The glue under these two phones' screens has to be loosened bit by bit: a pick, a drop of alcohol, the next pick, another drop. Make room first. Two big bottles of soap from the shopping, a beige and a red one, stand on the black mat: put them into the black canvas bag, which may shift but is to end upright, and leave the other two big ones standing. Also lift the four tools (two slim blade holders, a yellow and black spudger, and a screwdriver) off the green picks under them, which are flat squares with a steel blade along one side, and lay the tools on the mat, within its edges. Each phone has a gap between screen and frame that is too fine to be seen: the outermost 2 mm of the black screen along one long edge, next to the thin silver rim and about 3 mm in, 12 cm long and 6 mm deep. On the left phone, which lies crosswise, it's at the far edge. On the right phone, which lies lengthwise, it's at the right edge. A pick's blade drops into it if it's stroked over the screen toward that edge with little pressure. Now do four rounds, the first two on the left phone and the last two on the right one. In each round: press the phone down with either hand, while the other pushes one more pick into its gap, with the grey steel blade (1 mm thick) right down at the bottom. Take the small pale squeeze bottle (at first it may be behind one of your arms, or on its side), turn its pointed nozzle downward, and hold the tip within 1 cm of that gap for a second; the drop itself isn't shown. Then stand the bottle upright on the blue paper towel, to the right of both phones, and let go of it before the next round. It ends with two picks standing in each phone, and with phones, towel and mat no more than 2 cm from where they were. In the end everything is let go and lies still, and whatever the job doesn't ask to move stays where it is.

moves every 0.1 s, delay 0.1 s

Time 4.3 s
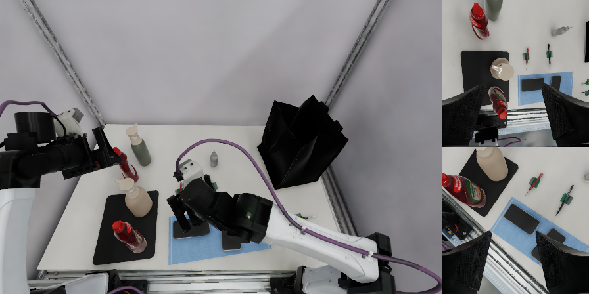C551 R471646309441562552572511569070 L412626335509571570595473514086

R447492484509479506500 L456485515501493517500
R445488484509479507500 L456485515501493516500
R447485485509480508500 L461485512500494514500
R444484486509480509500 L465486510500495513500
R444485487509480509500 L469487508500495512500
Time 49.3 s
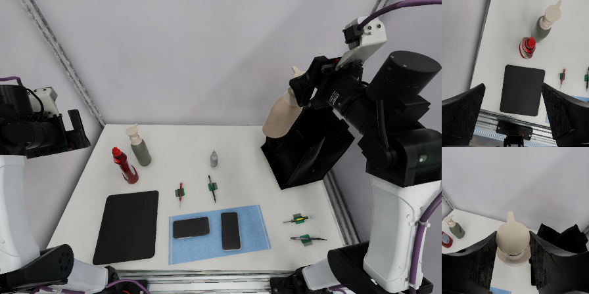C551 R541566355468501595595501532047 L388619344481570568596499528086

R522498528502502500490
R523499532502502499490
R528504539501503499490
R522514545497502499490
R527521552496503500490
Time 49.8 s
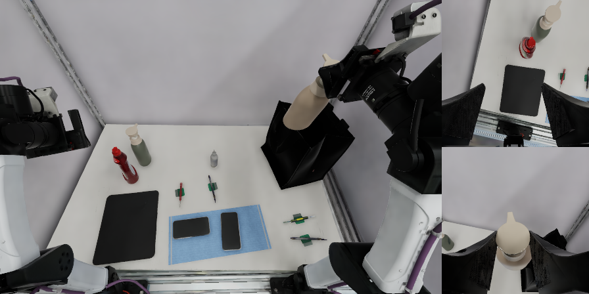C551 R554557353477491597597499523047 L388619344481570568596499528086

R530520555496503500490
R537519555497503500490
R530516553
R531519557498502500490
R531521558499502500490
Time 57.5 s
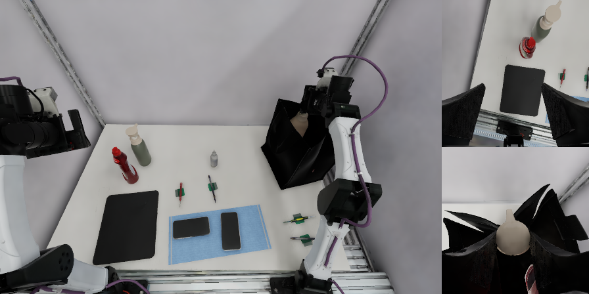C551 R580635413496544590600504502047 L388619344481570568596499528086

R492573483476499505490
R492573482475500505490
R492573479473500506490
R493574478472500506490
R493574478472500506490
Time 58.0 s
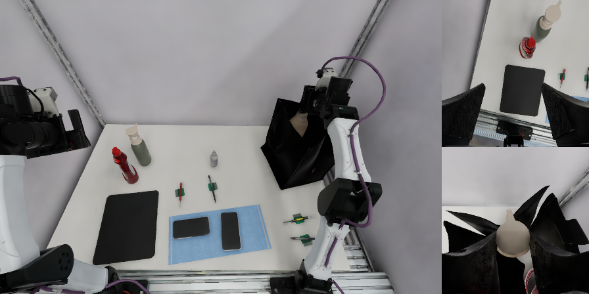C551 R580635415496541591600503503047 L388619344481570568596499528086

R493574478472500506490
R493574478472500506490
R493574478472500506490
R493574478472500506490
R493574478472500506490
R493574478472500506490
R493574478472500506490
R493574478472500506490
R500500500500500500490
hold
R500503500
R500507498
R500507497497500501490
R500508497497500501490
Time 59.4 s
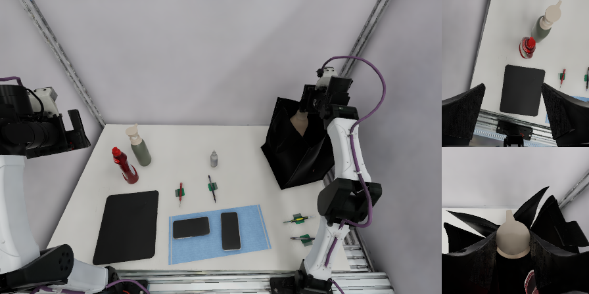C551 R580634416496539592600503503047 L388619344481570568596499528086

R499503489495500502490
R498498481493500502490
R497496474492501503490
R496495469490501504490
R496494465490501504490
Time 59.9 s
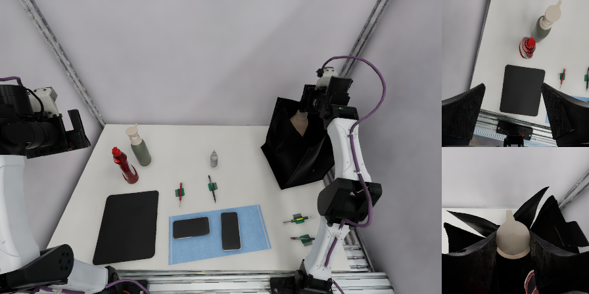C551 R580634415496540592600503503047 L388619344481570568596499528086

R496493467491500504490
R495493468492500504490
R494493470493500505490
R493492470493499505490
R492492470494499505490
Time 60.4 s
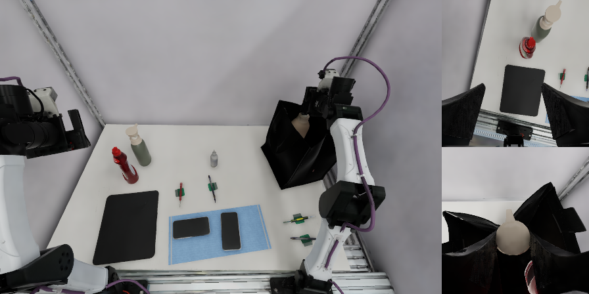C551 R581634410497545589600504501047 L388619344481570568596499528086

R491491470494499505490
R491491470494499505490
R490490474495499505490
R491490477496499505490
R491490479497499505490
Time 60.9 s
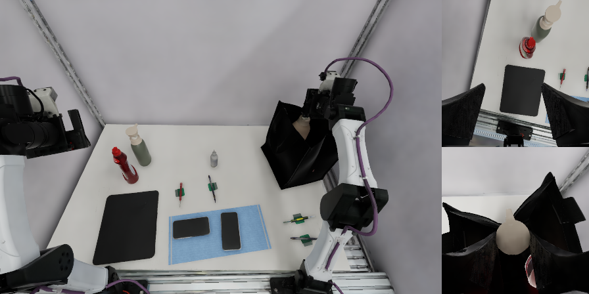C551 R581635407497548588600504501047 L388619344481570568596499528086

R491489480497499504490
R492489480497499504490
R492489481497499504490
R492489482498499504490
R493489487499499503490
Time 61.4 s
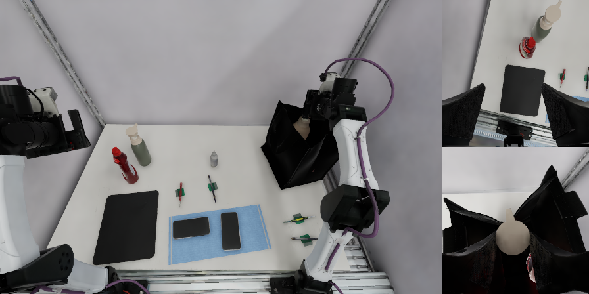C551 R580635404497551586600506501047 L388619344481570568596499528086

R496489493
R500489499503500500490
R501489503504500499490
R502489504505500499490
R502489504505500499490
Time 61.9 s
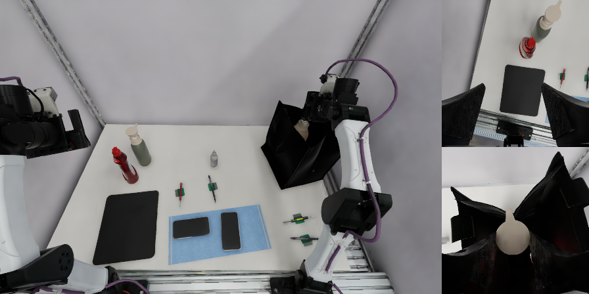C551 R579635401494554584600509501047 L388619344481570568596499528086

R502485504504500499490
R502481504504500499490
R502477504504500499490
R503477505504500499490
R503489506
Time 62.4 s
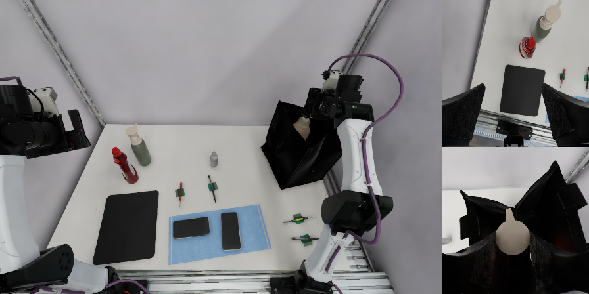C551 R578629400494551586600509502047 L388619344481570568596499528086

R504505508
R504517509496501500490
R505518509496501500490
R505516510497501500490
R505515512
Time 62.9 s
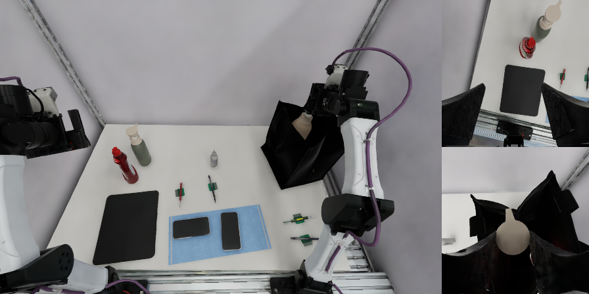C551 R578624399494549587600509503047 L388619344480570568596499528086

R505513511
R504508509
R504499505
R503492502503501498490
R503489500503501498490
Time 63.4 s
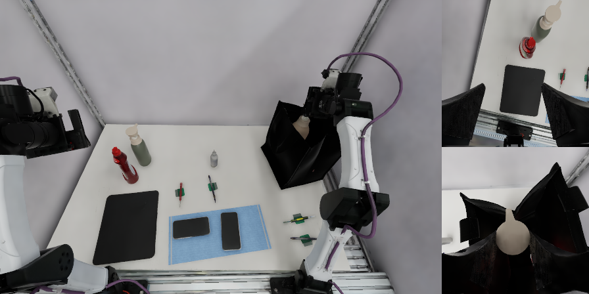C551 R578630401493553585600509502047 L388619344480570568596499528086

R502492500
R502494499
R501496499
hold
hold
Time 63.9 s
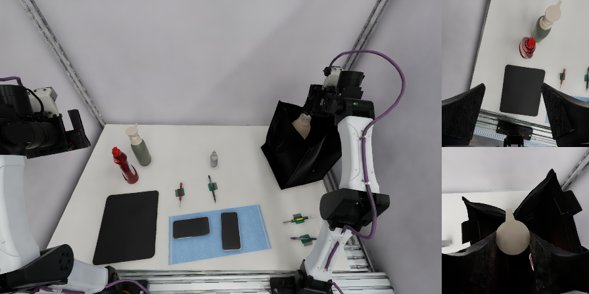C551 R579628402495551586600508501047 L388619344480570568596499528086

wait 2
R500499495500496500490
R499500491500493500490
R497504487499490500490
R495507483498488501490
R495511482497489501490
R494511483498490501490
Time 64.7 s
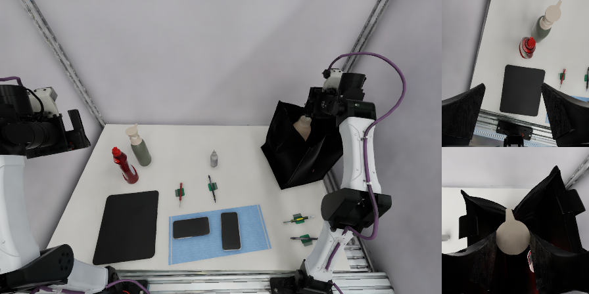C551 R579631400490552585599508507047 L388619344480570568596499528086

R492513487499492501490
R492517490499492501490
R493520493498494501490
R494523495497495501490
R496525496496496501490
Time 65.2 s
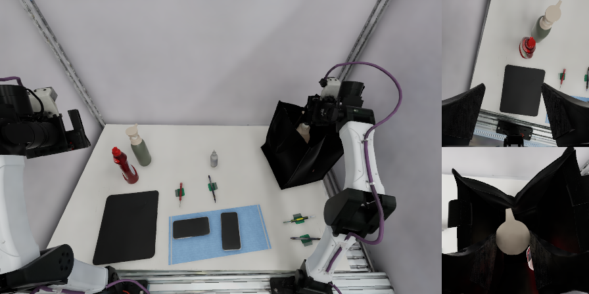C551 R579638398485556582599508513047 L388619344480570568596499528086

R496526496495497501490
R495526501495499501490
R495528507494502501490
R495533510493504501490
R496541513490506502490
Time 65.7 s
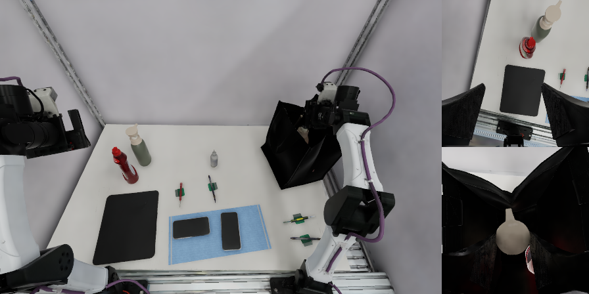C551 R580643399486557581599506513047 L388619344480570568596499528086

R493547515489506503490
R491546514490506504490
R492536510492505504490
R494525509496505503490
R495521508498504502490
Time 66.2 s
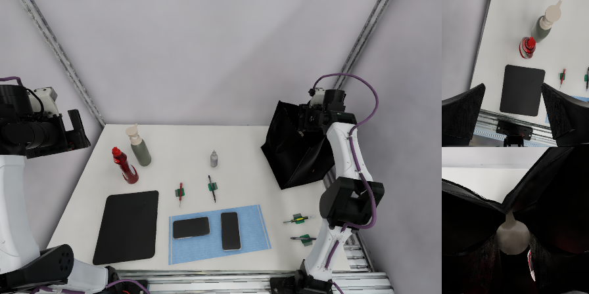C551 R579654404491563577600507506047 L388619344480570568596500528086

R495523508498504502490
R494525505497503502490
R493531502495502503490
R493534499493501503490
R492535498493500503490
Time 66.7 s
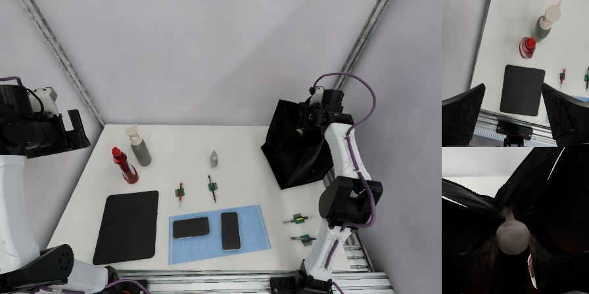C551 R580653406495560580600506502047 L388619344480570568596500528086

R492535498493500503490
R491533498493500503490
R491529497494500503490
R491526497494500503490
R491526497494500503490
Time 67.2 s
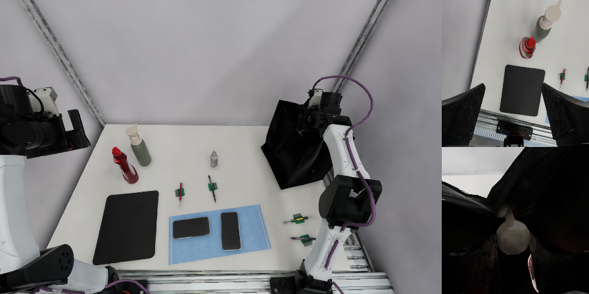C551 R580656407495560580600506501047 L388619344480570568596500528086

R490524497494499503490
R490524497494499503490
R491522496494499503490
R493517497495499503490
R495515497495499503490
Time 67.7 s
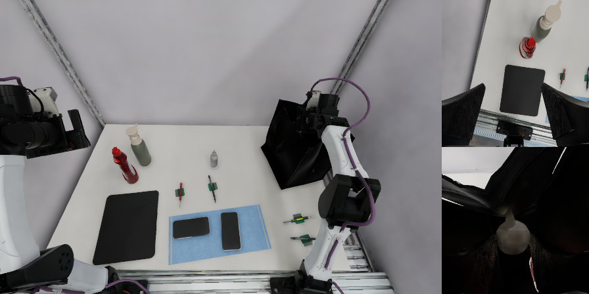C551 R579659407495561579600506501047 L388619344480570568596500528086

R495515497495499503490
R495515497495499502490
R495514497495499502490
R495514497496499502490
R496514496496499502490
R496514496496499502490
R496513496495499502490
R496513495495499502490
R496513495495499502490
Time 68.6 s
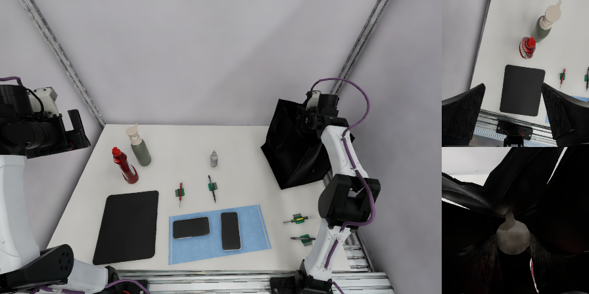C551 R579659407495561579600506501047 L388619344480570568596500528086

R498511490495498501490 L509509503497501500500
R500509484495498500490 L518518505493502499500
R500510485495498500521 L526529507490503498460
R500510484495498500521 L532537509487503497460
R500510485494498500520 L528538508487501497460
R507495489497500497500 L527538508487500498479
R515479495501502494500 L528538507486500498484
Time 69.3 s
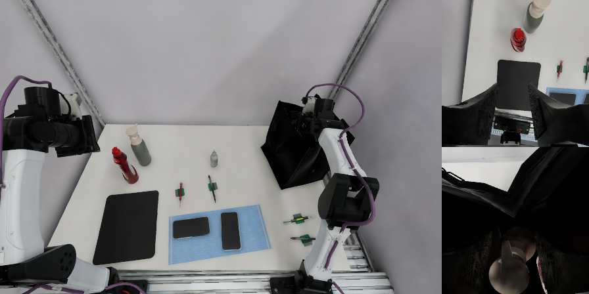C551 R574665404488565575599512506067 L397628346486577562598500522040

R518473496502503494500 L531540507486500498493
R519471499503503493500 L522532505489499498500
R519463500504502493500 L522534502488499498500
R519458498505502493500 L523533502488499498500
R519454497505502492500 L530538504487500498500
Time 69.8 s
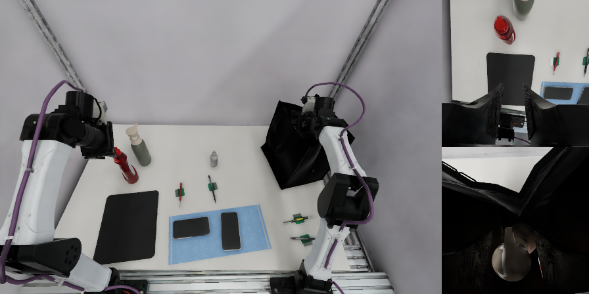C551 R574663403486567573599513506067 L407638349489584552598500520029

R520460496504503492500 L524534503488500499500
R520457495506503492500 L523536502488500499500
R521456495507503492500 L524534502489500499500
R521452494508503493500 L530538502488501499500
R521454495509503492500 L524532502490500500500
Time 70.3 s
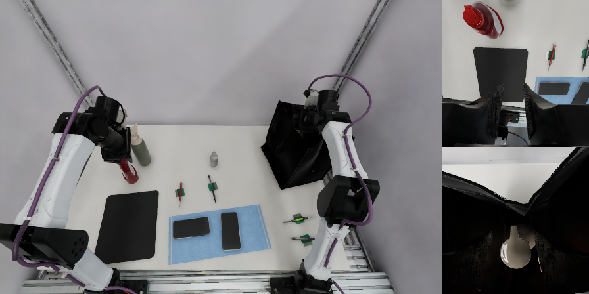C551 R573655403486566574599514507067 L417649351493590542599500517029

R522450494511504492500 L524534502489500500500
R522450492511505493500 L525535502489500499500
R523441490513505493500 L530539502488500499500
R523441490513505492500 L524533501490500499500
R522432490516505492500 L525535499489500499500
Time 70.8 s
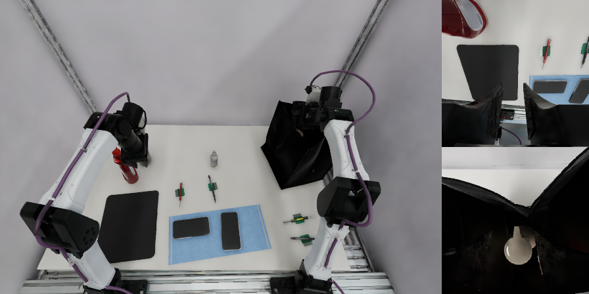C551 R573651404484563576599514509067 L426660353494595532599501514029

R521425488518506492500 L526534498489500498500
R522429488517506492500 L521528497491500499500
R522433489516506492500 L516522496493500499500
R523430490517506492500 L518523496492500498500
R523436491516506492500 L514518496494500498500
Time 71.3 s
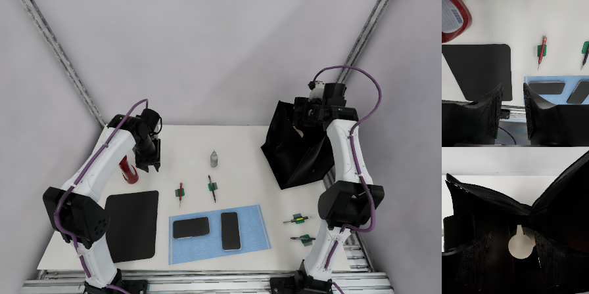C551 R572645403484559579599514509067 L433668355495597525599502513029

R523429490517506492500 L523529496491501498500
R524424489518506491500 L528537496489502498500
R525426489518506491500 L523531495490501498500
R525426487517506491500 L525535495489501498500
R525439485514507492500 L517523495492500498500
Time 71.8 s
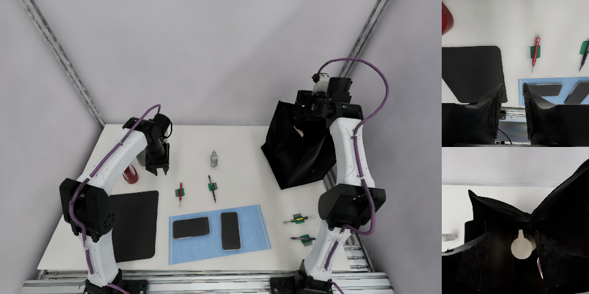C551 R572636404484553583599513510067 L439677355497598518599502510029

R521440475512509492500 L521528495492501498500
R518446465509512492500 L525534495491501498500
R515447455508514491500 L529542495489502498500
R514447446506517491461 L528545494489501498500
R511450442506518491461 L525544494490501498500
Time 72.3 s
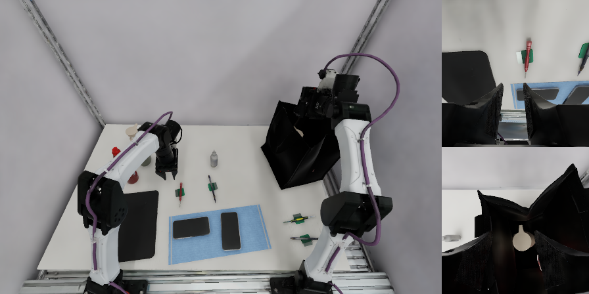C551 R572628398488550586599513506062 L446688356498599510600501508029

R509454441504518491472 L523538495492500498500
R514464454504516492500 L516526494494500498500
R516467454503517492500 L512526492494500499500
R517472451502518493500 L508526491495500499500
R514475443501519494500 L506530490495499500500
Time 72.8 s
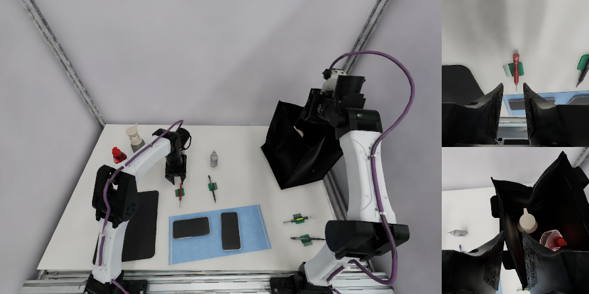C551 R568620384497550587599511497028 L452699357500600506600500507029

R515471451503516493500 L505528489494500500500
R517469449504517493500 L505521489494500500500
R518472447504518494500 L504513490495500500500
R516480441501520495500 L503509489495500500500
R517481450502517494500 L503508488494500500500
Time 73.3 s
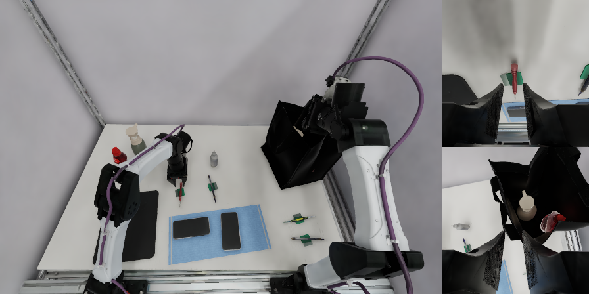C551 R566618370505553585598512486028 L452704358500600506600499507029

R519482449502519495500 L503508487494500500500
R521489448501520495500 L502508487494500500500
R519496442499522496500 L501506490496500501500
R520492451501519495500 L500503494497499501500
R523496453501521495500 L499500497
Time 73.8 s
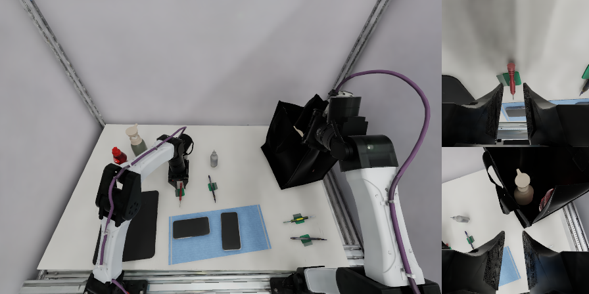C551 R563619355514557581596513475028 L454706356501600503600499507029

R525503454501524495500 L498499498
R524513450499526496500 L498498499
R524505459500522495500 L499498500
R528506463501523495500 L499498500
R530512467502524494500 L499498501
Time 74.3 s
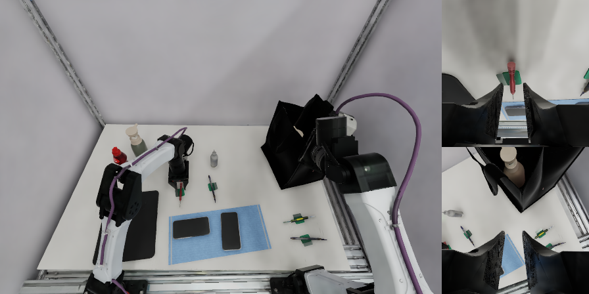C551 R562626342524562575590514459028 L453706355500600501600500508029

R529524465500526494500 L500499502
R528513471501521494500 L500499502
R530510476503522494500 L500499502
R532513480503522493500 L500499502
R532523478502524493500 L500499502
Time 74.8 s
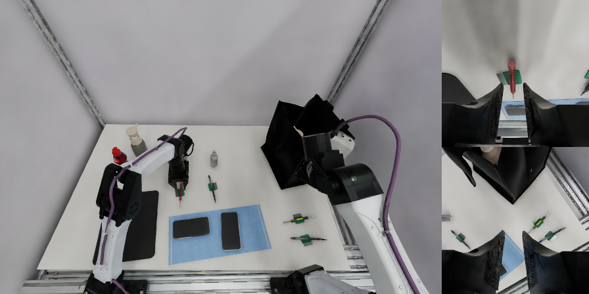C551 R564639335535567565581512443028 L453706355500600501600500508029

R529513482503520493500 L500499502
R529511485504520493500 L500499502
R529513486505520493500 L500499502
R530522485503521492500 L500499502
R528512489504518492500 L500499502
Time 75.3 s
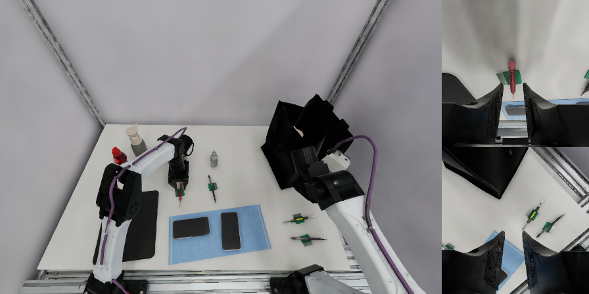C551 R567654330545572553570508429028 L453706355500600501600500508029

R527510492506518492500 L500499502
R527512494506518492500 L500499502
R529523492504520491500 L500499502
R528514494504516491500 L500499502
R528514497504517490500 L500499502
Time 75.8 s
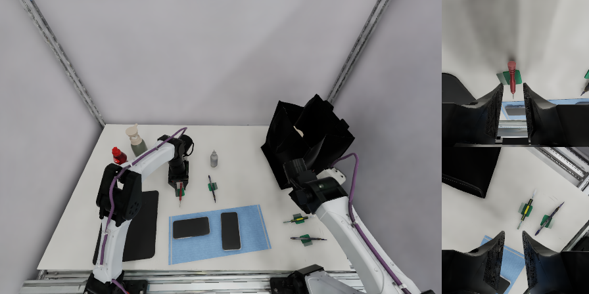C551 R569668326552575541557506418028 L453706355500600501600500508029

R528516499505517491500 L500499502
R529524498503519490500 L500499502
R528516498503515490500 L500499502
R529515500504515490500 L501499502
R529516502505515490500
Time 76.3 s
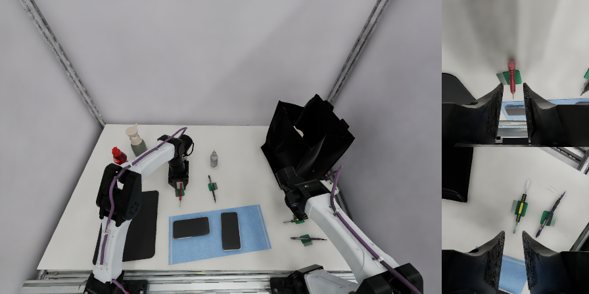C551 R570682324556577530544503410028 L453706355500600501600500508029

R531524502503517491500
R529515502502514490500
R528513503503512490500
R525509504505510491500
R526512501503509491500
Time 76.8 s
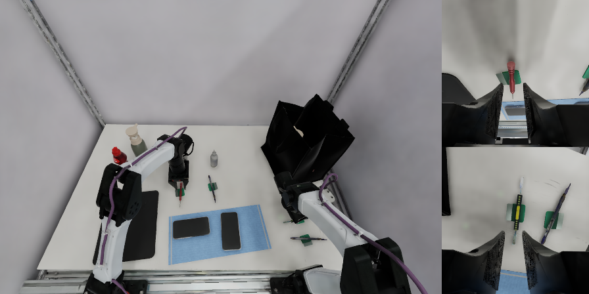C551 R573695324559578520531501405028 L454706355500600502600499508029

R526510501502508490500
R524501503503506490500
R522498503503504490500
R521496502503503490500
R522496501502503490500
